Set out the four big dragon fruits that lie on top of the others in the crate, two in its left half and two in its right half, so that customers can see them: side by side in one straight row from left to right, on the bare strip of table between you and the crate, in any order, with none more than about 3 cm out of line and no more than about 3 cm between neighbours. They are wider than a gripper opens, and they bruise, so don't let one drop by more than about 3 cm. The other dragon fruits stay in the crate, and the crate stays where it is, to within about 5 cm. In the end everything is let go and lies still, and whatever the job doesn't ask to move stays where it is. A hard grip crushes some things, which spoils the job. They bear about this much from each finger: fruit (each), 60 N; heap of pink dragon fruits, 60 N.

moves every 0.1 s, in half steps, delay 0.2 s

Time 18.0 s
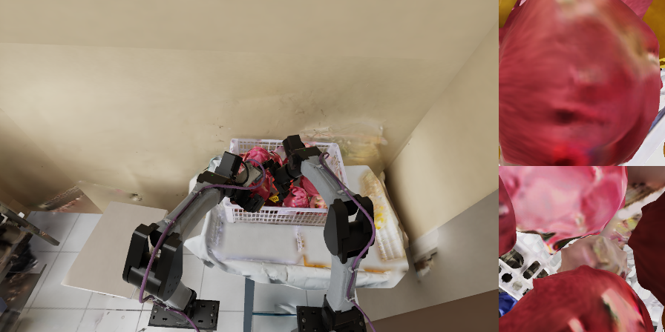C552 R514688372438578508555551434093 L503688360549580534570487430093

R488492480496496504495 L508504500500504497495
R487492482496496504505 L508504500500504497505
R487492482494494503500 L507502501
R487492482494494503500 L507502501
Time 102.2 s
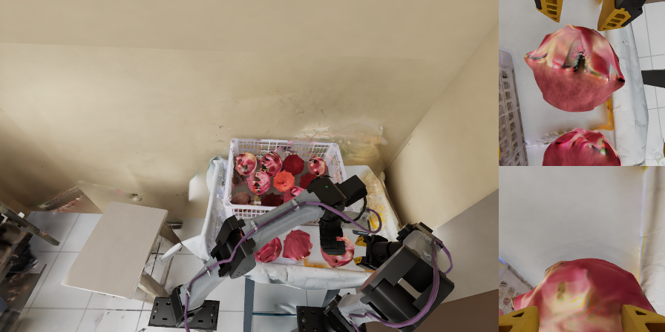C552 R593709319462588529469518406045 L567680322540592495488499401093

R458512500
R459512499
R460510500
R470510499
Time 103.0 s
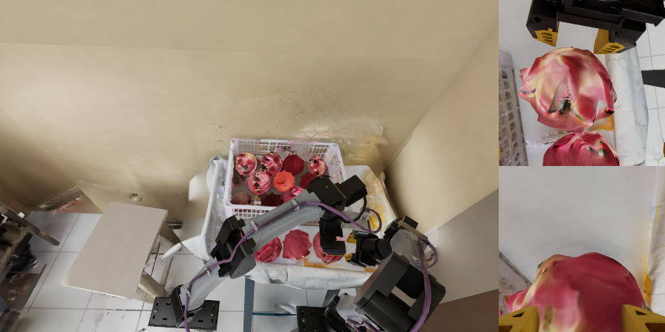C552 R587709321464588529468518407045 L567680322540592495488499401093

R528512474497498506500
R526490462507500510500
R518466450517500511500
R501442448526498511500
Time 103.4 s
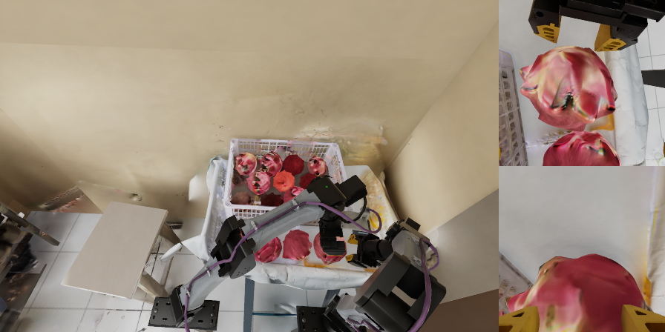C552 R590709319463588531465518408045 L567680322540592495488499401093

R491430452531496508500
R484442462526494508500
R483450469523492508500
R484456473521492510500
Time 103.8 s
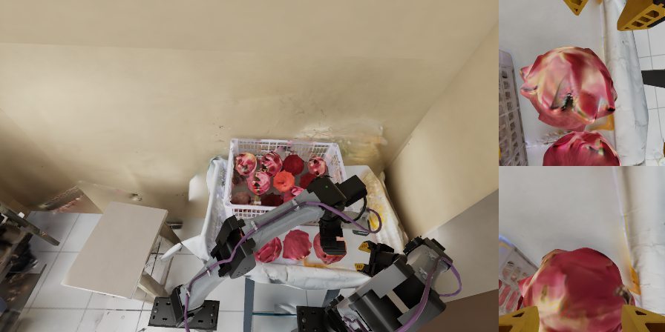C552 R593702312462581544460529413045 L567680322540592495488499401093

R486456475520494508500
R487458479517494505500
R484466485513494504500
R487470487511494503540
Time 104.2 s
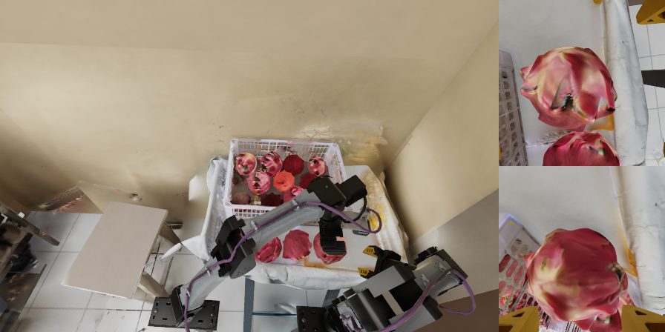C552 R592697309459576551458534416045 L567680322540592495488499401093

R489472486511496503540
R491472486511496503531
R491470486511498503510
R491470486511496503505
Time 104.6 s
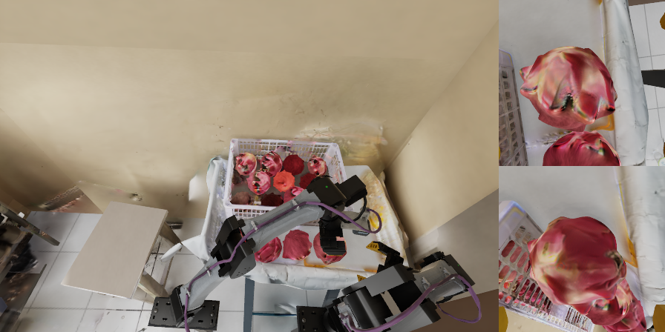C552 R592695307459573555458538418087 L567680322540592495488499401093

R490476490509496503500
R490480493506496503500
R489484494
R490486496
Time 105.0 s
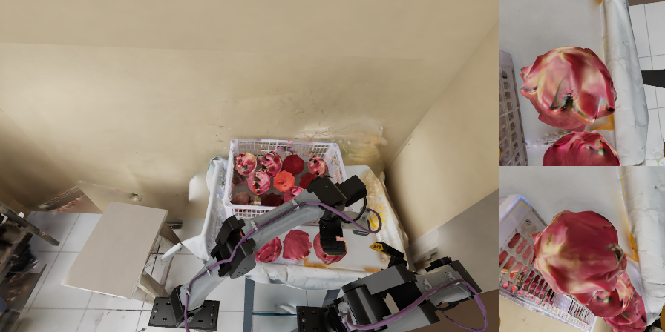C552 R592693306459571557458541419092 L567680322540592495488499401093

R493486496
R493486496
R494490497
R494494497
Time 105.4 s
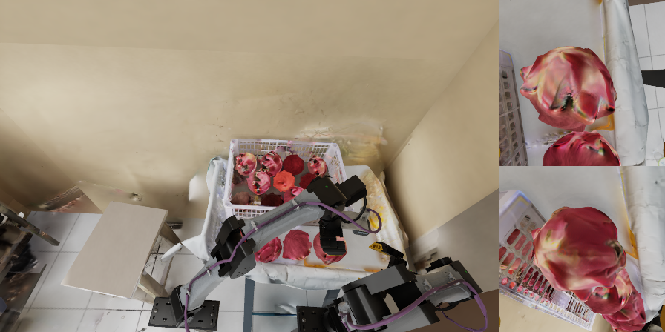C552 R591692306458570557458541419092 L567680322540592495488499401093

R496496499
hold
hold
hold
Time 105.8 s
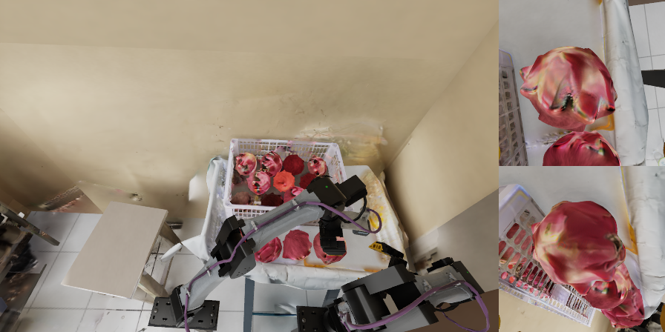C552 R590691305457570557458541419092 L567680322540592495488499401093

hold
hold
hold
hold
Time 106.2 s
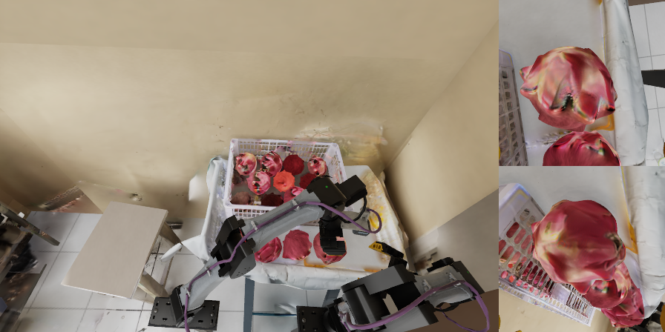C552 R590691305457570557458541419092 L567680322540592495488499401093

hold
hold
hold
hold
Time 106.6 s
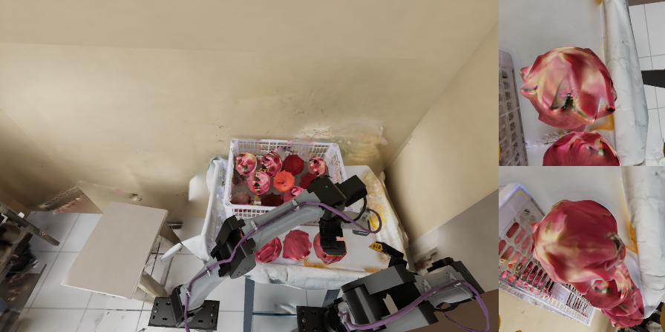C552 R590691305457570557458541419092 L567680322540592495488499401093

hold
hold
hold
hold
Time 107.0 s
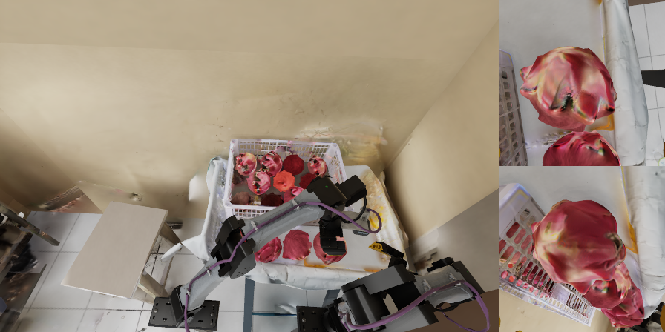C552 R590691305457570557458541419092 L567680322540592495488499401093

done
